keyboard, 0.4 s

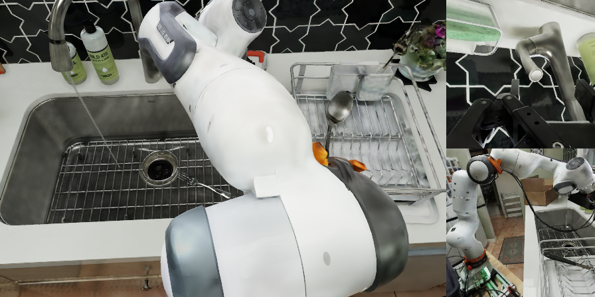R -107 585 677, -43 71 56, -87 -17 -46, 64. Camera 764, -1 84 54, 100 1 0

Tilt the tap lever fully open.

> f1 x1
